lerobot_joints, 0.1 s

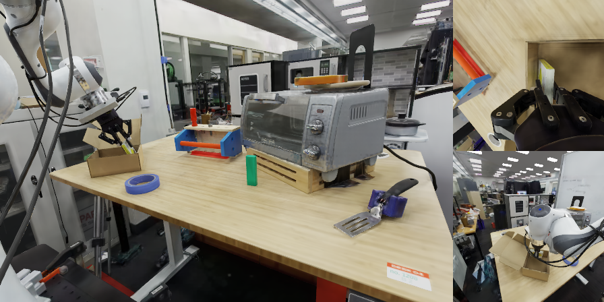R joints 45 29 -5 -104 -28 133 14, 540 374 84, 27 -26 -93, -66 65 -37, 19. Camera -18 -437 299, 81 51 -28, 51 -85 -7
{"j1.pos": 45.0, "j2.pos": 29.3, "j3.pos": -4.6, "j4.pos": -104.5, "j5.pos": -28.0, "j6.pos": 133.0, "j7.pos": 13.6, "grip.pos": 23}

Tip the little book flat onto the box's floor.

{"j1.pos": 44.8, "j2.pos": 29.1, "j3.pos": -4.4, "j4.pos": -104.6, "j5.pos": -27.6, "j6.pos": 132.9, "j7.pos": 13.1, "grip.pos": 23}
